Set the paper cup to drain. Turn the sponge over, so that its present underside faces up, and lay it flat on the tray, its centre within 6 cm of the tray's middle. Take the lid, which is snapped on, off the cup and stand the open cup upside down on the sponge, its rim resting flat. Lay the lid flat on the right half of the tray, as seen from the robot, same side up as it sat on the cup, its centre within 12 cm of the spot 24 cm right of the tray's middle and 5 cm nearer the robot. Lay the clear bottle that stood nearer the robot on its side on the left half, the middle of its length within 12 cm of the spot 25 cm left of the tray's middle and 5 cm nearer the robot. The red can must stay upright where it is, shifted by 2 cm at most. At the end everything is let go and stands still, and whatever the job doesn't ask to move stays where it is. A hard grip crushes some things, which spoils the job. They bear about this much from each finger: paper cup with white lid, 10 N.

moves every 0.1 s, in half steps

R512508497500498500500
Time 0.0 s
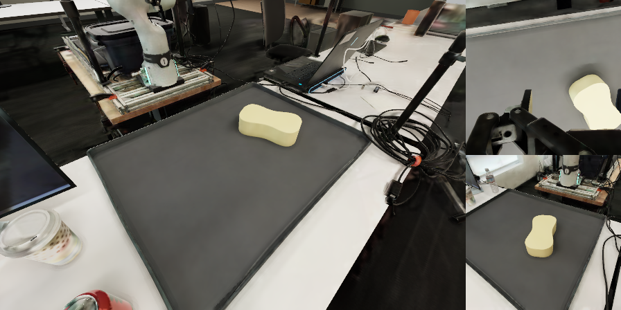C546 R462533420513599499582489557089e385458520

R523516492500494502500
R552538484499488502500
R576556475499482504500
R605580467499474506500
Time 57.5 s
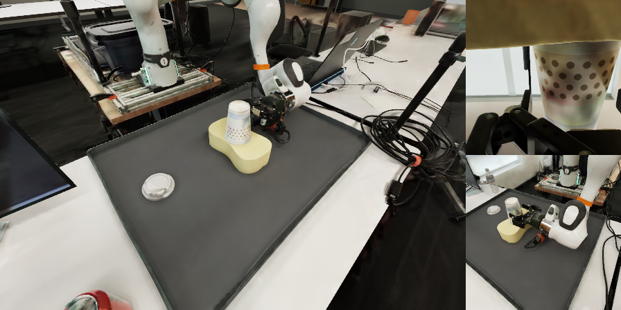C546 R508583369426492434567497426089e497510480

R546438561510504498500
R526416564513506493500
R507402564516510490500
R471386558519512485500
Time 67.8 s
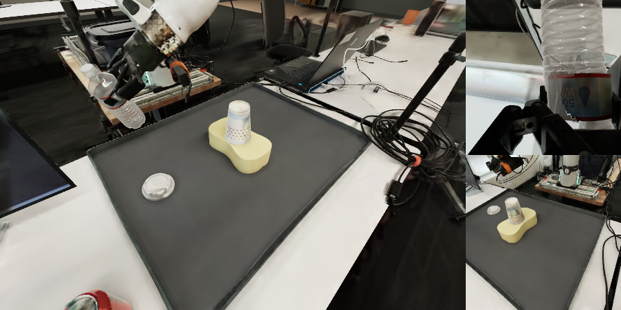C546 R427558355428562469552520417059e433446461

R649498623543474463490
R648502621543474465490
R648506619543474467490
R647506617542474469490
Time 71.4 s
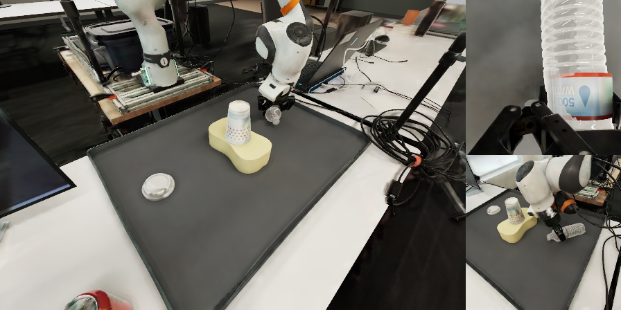C546 R543614419499593538600500503059e479475459

R504500501
R502498501
hold
hold
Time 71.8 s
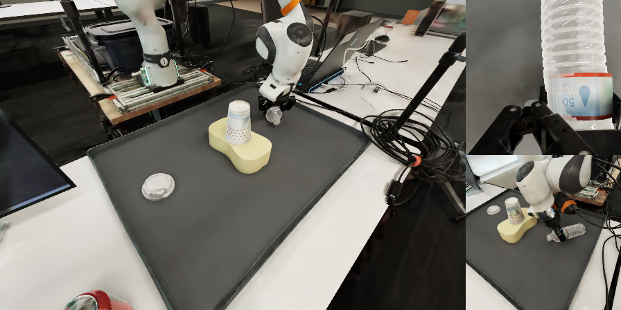C546 R544614419500593537600499503059e479475459

hold
hold
R498498500500500502530
R498498500500500502530
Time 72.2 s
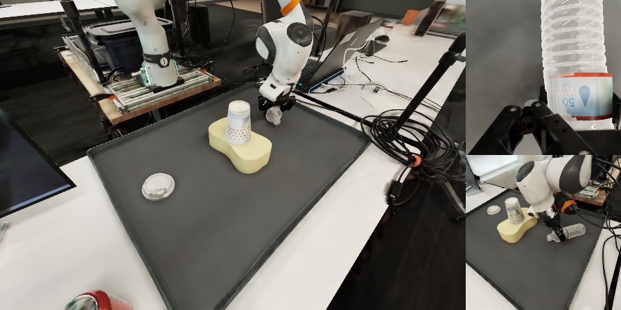C546 R544614419500593537600499503063e479475459

R498498500500500502530
R498496500500500502521
R498496500500500502512
R498496500
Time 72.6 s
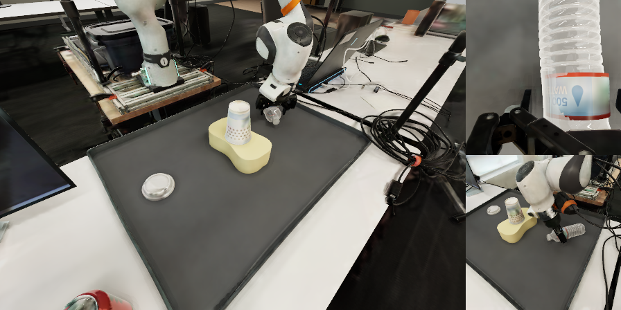C546 R544614419500593537600499503089e479475459

R496490501
R496482499
R495466497
R494448493
R491420496
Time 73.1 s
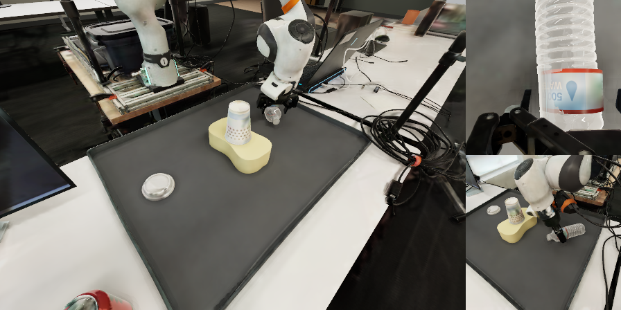C546 R545611418500593537600498503089e478474459

R487396499
R480370511
R476354520
R469352532
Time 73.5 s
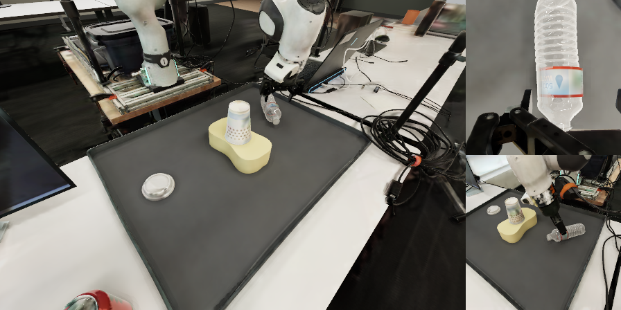C546 R546595417500593537600498503089e472467461

R462358540
R458388539
R459416536
R461452528
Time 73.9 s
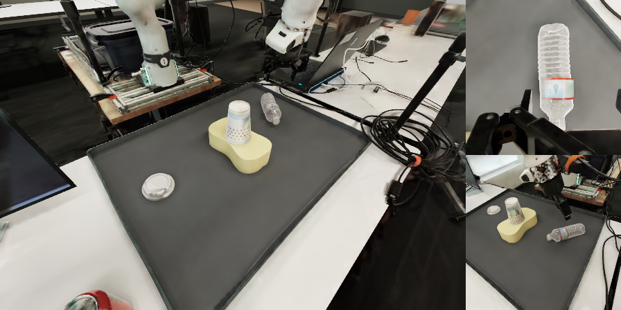C546 R545578420501593537600498503089e463458464

R466478521
R471494515
R474498512
R476498512
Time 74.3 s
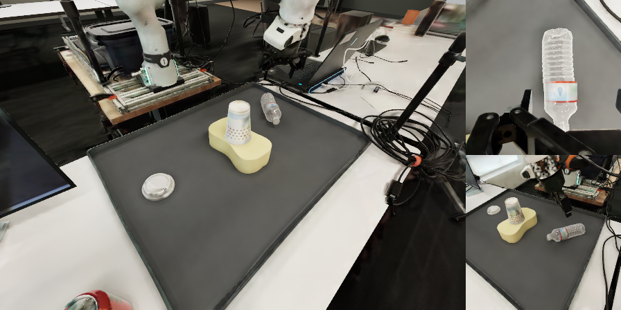C546 R542577421500593538600499503089e461457464

R482494511
R487492507
R493492504
R496494501
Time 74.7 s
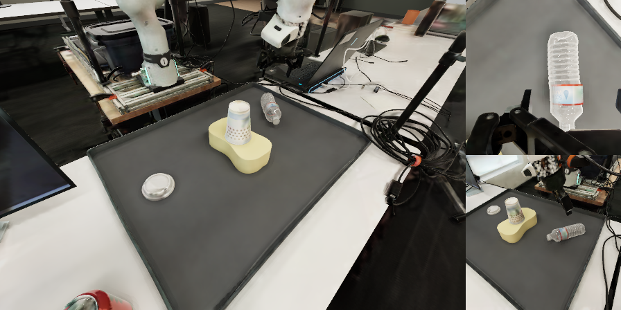C546 R541576422499593537600500503089e460456465

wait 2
R502504500
R502504500
R503504497
R503502497
R503502497
R503502497
R503502497
R503502497
R503502497
R503502497
R503502497
R503502497
R503502497
R503502497
R503502497
R503502497
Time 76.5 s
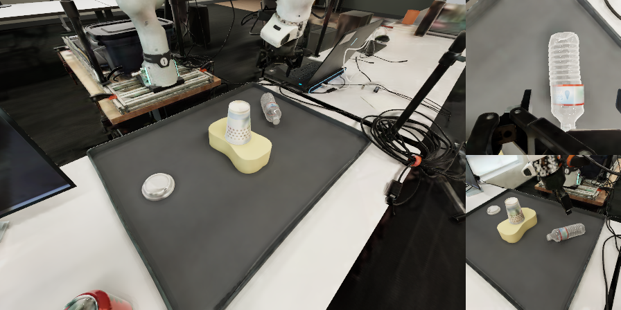C546 R540576422499593538600500503089e460456465

hold
hold
hold
hold
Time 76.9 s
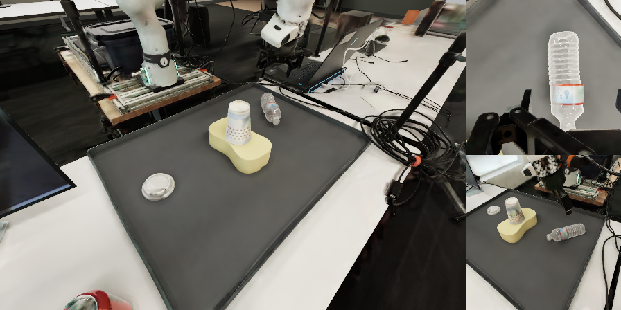C546 R540576422499593537600500503089e460456465

done
